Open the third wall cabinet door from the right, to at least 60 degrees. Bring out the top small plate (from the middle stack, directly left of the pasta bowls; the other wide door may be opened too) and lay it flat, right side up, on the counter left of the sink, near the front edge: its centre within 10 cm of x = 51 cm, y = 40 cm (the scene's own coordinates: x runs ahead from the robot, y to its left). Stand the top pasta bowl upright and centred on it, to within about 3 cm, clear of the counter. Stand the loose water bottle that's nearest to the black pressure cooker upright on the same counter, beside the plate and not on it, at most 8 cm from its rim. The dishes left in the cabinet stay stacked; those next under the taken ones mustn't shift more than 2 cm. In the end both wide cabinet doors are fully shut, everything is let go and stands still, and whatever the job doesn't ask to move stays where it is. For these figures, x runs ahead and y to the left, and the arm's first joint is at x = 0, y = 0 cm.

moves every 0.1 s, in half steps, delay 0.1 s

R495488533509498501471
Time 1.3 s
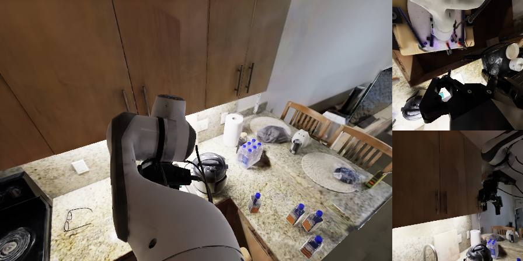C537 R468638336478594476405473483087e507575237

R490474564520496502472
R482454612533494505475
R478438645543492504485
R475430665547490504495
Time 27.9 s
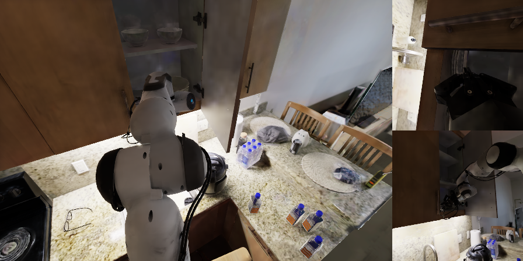C537 R433617470426532559474405519006e482574317

R498404515510504518495
R498434520505504515495
R498458521504504511495
R496470522502504512495
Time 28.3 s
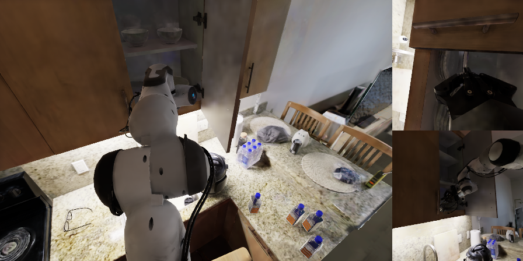C537 R433609469425528560477404516005e482573314

R496470522502504512495
R496470522502504512495
R498474521503504510495
R500482519502502506495
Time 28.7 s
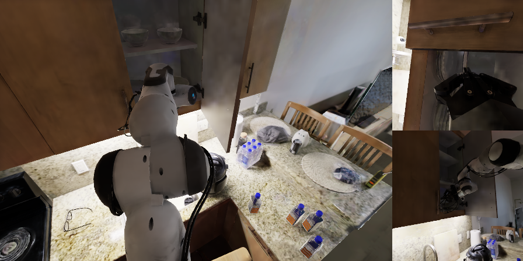C537 R433605471425525561481403516005e482573315

R500492515
R499500511
R500504506
hold
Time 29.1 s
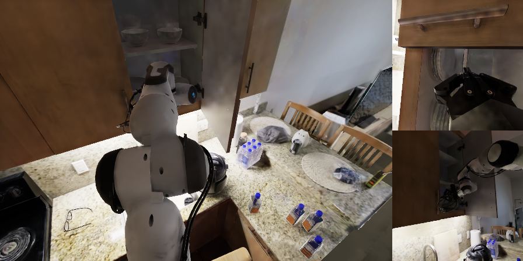C537 R433605473425524561482403516005e482574316

hold
R499498496
R501498496
R501498496
R501498496
R501500496
R501500496
R501500496
R501500496
R537496499500512500495
R576494502500524500495
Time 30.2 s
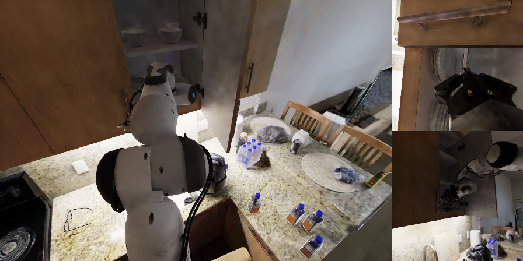C537 R434605473426524563482403516005e483573316

R630490487500534500495
R668490467499540498495
R679494422499532498495
R675498388499522498495
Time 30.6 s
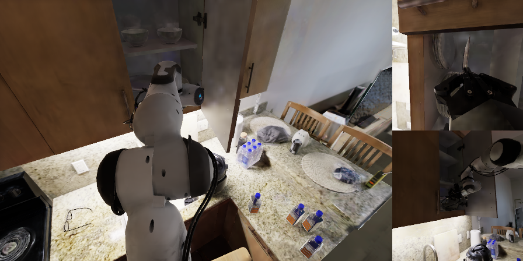C537 R457602472437524574486403519005e486570308

R650512347501508498495
R625524321501496498495
R591554305501484498495
R566578298499478496495
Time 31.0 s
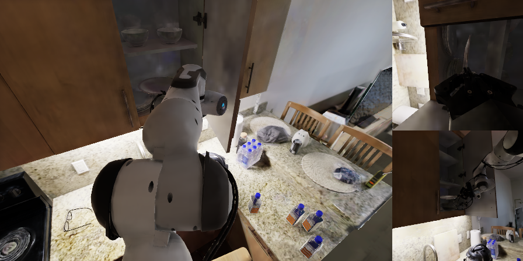C537 R478604452437522574487403518005e492565293

R535618307498474494495
R512644323498472494495
R487668347501472496495
R474680368501474496495
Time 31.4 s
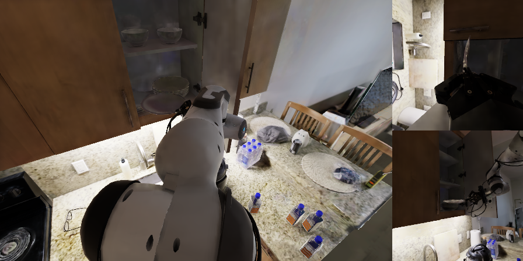C537 R481623429429523566484403517005e495563282

R459684387501474496495
R449680401501476498495
R436676415502476499495
R429674426502476501495
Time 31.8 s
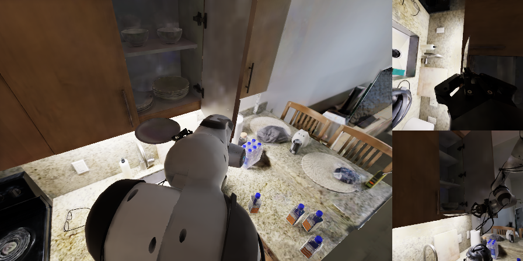C537 R473650415421525556480403515005e495564286

R416670432502474501495
R407666436502474501495
R395662438502472499495
R386658437502472499495
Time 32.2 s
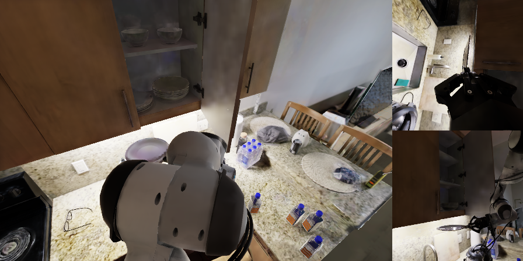C537 R460673405414524545479403512005e493567300

R378654435502472499495
R374650432502472499495
R373648428502472499495
R375648426500474500495
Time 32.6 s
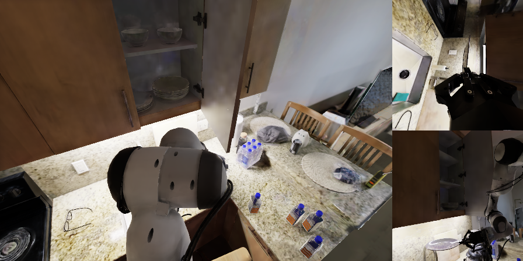C537 R443692396409524535477403509005e488573314

R375646426500474500495
R375646426502474499495
R376646423502476499495
R377648421502476499495
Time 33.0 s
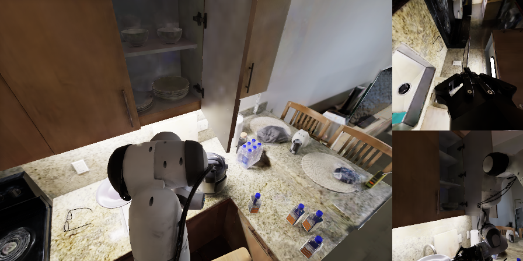C537 R422714384406525523476403507005e479584329

R380650416502478499495
R381652413502480499495
R385656412499480498495
R386658409499480498495
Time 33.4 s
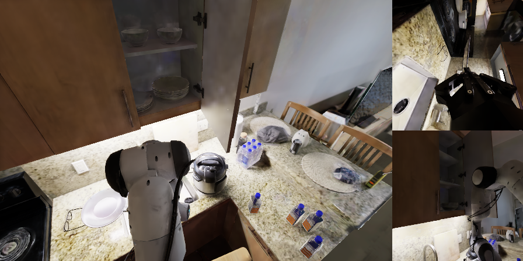C537 R407731374404525515475403505005e470597339

R389662411501482496495
R393668411500482494495
R398676412501482489495
R400682413500482487495
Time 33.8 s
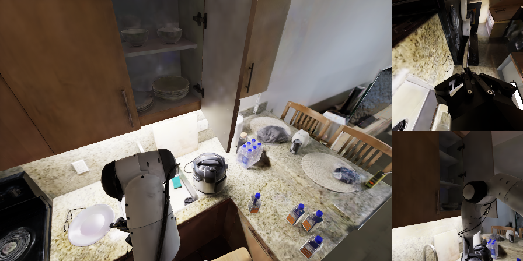C537 R388754361404526508474403503006e458617346

R406690420502484485495
R412696425501484483495
R438678442502486480495
R464656457502488479495
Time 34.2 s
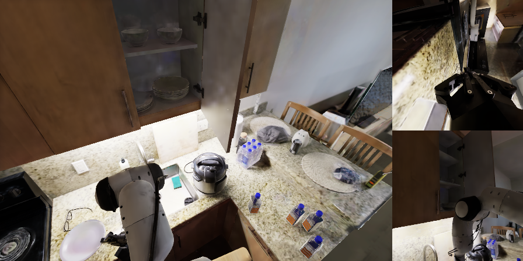C537 R375777353405532503468405502006e448635346

R487630472501492477495
R503610482501494477495
R508578485500494481495
R509552481500494485495
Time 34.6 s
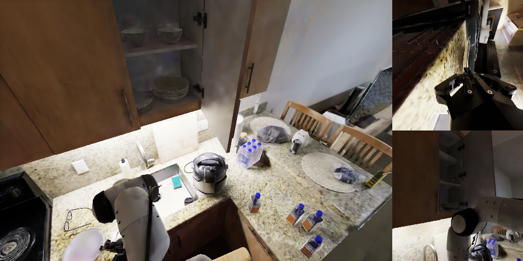C537 R373789353408538503462408501006e444645344

R510534478499494490495
R513528473497494490495
R514528471497494490495
R516528470497494490495
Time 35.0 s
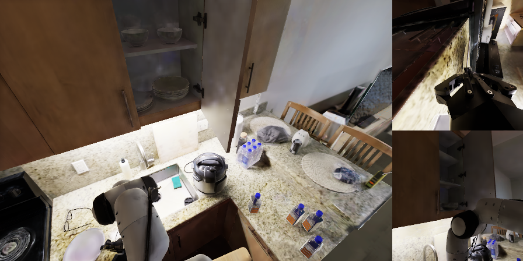C537 R372790354408538503462408500005e444646344

R514528471497494490495
R513522475498496492495
R512516484498496494495
R510510493
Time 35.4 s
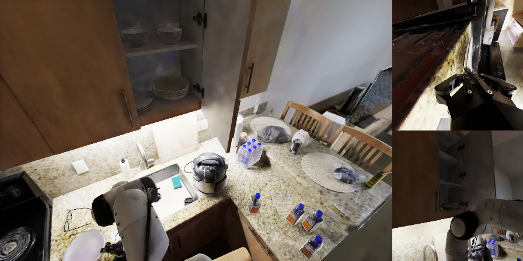C537 R373793350409541501459409501005e443647343

R508504500
R507502502
R505502503
R504500501
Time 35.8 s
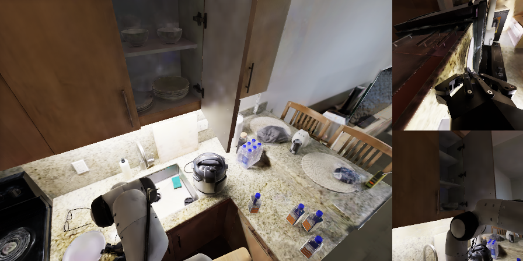C537 R374793350409542501458409501005e443647343

hold
hold
R502498499500500500522
R502498499500500500522
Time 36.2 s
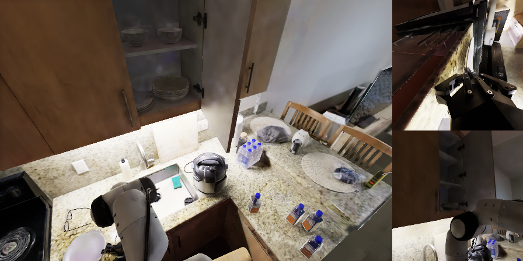C537 R374794350410543501457410501011e443647343

R500498500500500500520
R496494499501500502511
R493492498
R493492498
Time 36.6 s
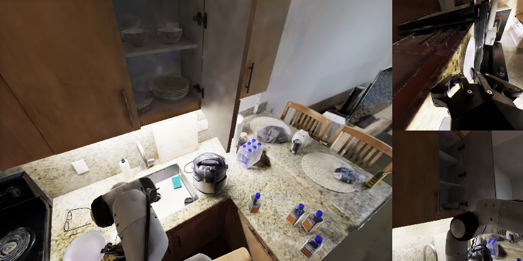C537 R375794350410543501457410501027e443647343

R493492498
R493492498
R496492499
R496494501
R499494502
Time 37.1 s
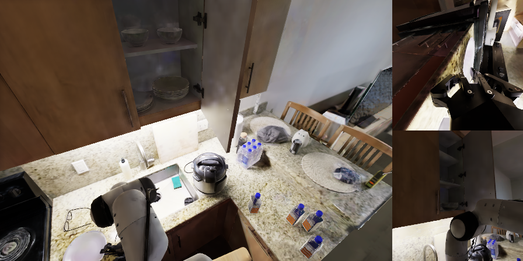C537 R374794350410543500457410501027e442647343

R501496502
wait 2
R517494501
R536492501
R562476504
R586458509
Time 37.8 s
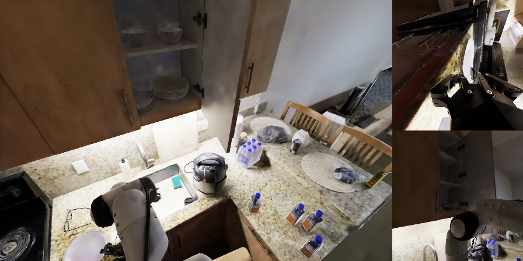C537 R376793350409542500458409501027e444645344

R596420540501502496500
R596386569500504492500
R591358591499506490500
R585342599496506489500
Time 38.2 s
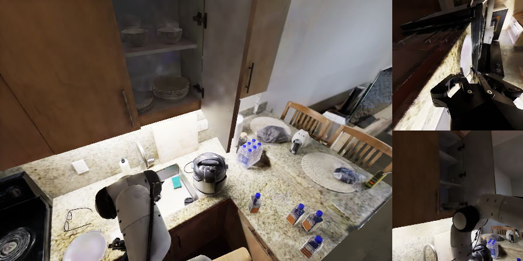C537 R390779361410543503457410501027e450632346

R584340598496508487500
R584346596495510485500
R583352594493512485500
R583356594494512487500
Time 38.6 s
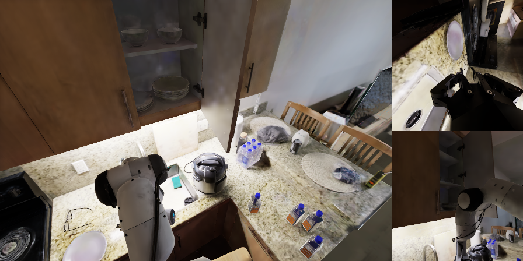C537 R400760375412546506454411504027e456614344

R584358596494514487500
R584358598495516489500
R583358600496518489500
R581358601496518489500
